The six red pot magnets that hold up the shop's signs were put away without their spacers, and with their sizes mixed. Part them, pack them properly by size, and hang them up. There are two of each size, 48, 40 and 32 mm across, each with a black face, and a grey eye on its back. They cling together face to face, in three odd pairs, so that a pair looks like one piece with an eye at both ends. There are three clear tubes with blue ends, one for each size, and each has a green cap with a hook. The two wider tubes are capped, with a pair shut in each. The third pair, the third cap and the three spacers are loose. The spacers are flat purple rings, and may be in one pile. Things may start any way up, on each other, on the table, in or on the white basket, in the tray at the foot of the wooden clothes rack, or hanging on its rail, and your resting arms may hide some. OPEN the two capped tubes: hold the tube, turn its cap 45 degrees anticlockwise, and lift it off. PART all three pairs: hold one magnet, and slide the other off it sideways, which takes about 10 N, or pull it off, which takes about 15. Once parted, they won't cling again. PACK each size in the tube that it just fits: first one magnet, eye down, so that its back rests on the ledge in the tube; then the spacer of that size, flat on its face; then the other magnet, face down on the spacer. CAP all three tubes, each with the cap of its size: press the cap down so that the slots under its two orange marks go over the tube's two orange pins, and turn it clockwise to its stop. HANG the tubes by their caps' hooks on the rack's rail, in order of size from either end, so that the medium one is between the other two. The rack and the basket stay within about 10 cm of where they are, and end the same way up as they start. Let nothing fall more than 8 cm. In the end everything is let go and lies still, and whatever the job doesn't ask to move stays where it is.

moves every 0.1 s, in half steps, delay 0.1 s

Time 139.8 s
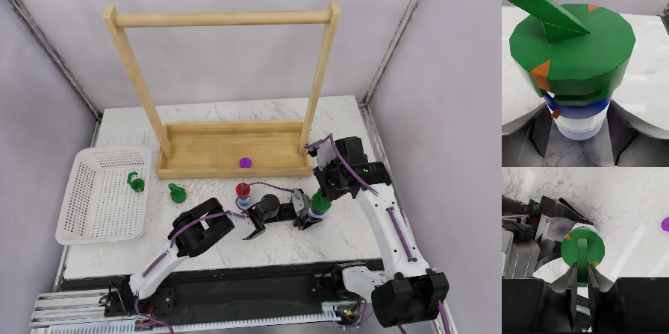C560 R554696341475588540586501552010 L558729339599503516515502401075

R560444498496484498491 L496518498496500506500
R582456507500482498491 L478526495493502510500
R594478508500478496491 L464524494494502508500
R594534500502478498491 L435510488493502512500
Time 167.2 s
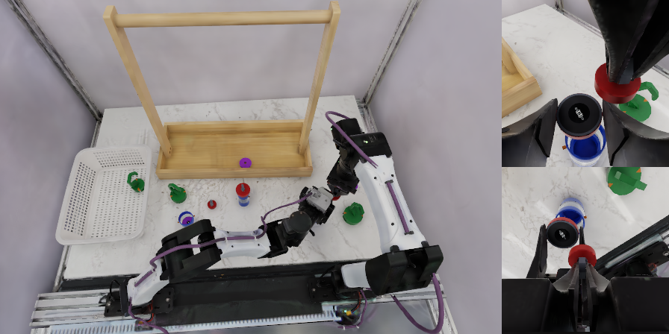C560 R561688338515597521582499443007 L558703343563505578578501437048

L498512500
L498512500
L498510500
L498508500
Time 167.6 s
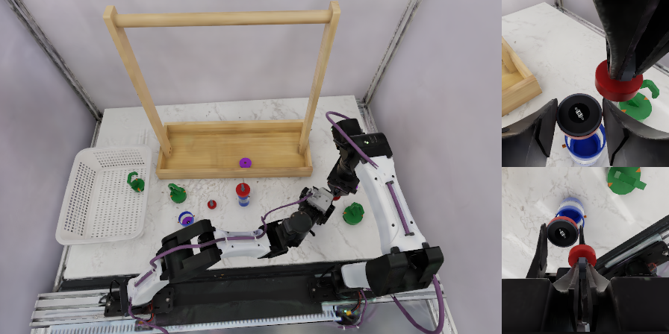C560 R561688338515597521582499443007 L558704343563506578578502437048

L498508500
L498508500
R508498496502492502493 L498508500
R514498495504486506493 L498506500
R529498486507476510493 L498518498496500506490
R541498482515468517493 L498530498489500511490
R547514479523460523493 L496542496483500517490
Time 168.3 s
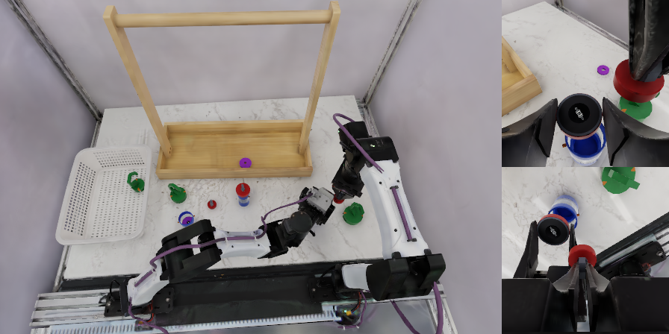C560 R566688334512597522584501447007 L558705343562508578578503437048

R547528481529454526493 L498546494477500521490
R533554488532452528493 L502538494473500518490
R518570501535450526493 L508522496473498514490
R497588514533452524493 L512502501480498505490
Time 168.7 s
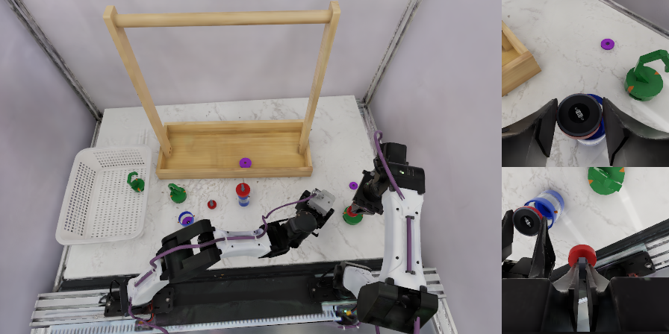C560 R575697325498596530588516456007 L557714342561524575576507436048

R485594523533456522493 L512492505484496501490
R478584529531464518493 L508494506490496497490
R476570531529472516493 L508492508492496496490
R480544533525480512493 L507490510496496494490
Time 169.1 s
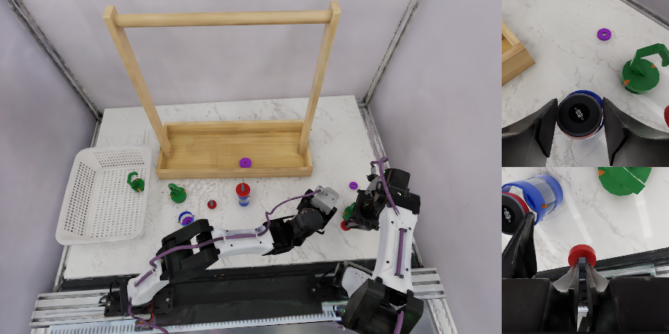C560 R572713322483593533591527470007 L557714341560530574576506435048

R482530529519484509493 L507488510496496494490
R488512529518488507493 L507484510498496492490
R490502527516490505493 L507484512498496492490
R494494526514492505493 L507484512498496492490
